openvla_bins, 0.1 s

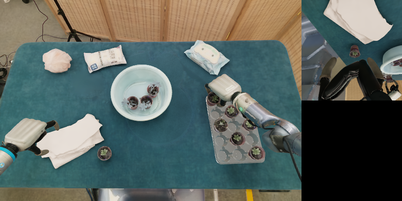R 262 -10 819, -21 49 85, -51 -79 33, 51, tips -20 91 123, -36 133 143, -29 81 87, -42 78 75, -55 82 61. L -346 135 689, 52 45 72, 28 -89 35, 70, tips 33 79 128, 49 139 137, 46 76 89, 53 76 66, 69 76 56. Camera 859, -2 -37 -93

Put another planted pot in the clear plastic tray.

130 127 129 128 128 129 96 128 128 128 128 128 128 128 128 128 128 128 128 128 128 128 128 128 128 128 128 128 198 128 128 128 128 128 128 128 128 128 128 128 128 128 128 128
